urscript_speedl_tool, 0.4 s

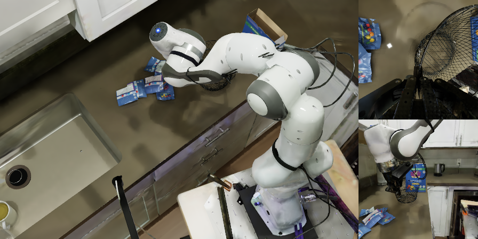R 57 1483 898, 36 92 12, 89 -38 24, 3. Camera 1575, 0 90 43, 100 0 0

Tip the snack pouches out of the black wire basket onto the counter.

speedl(in_tool([0.000, -0.011, 0.026, -0.01, 0.01, 0.00]), a=5)
rq_move(139)
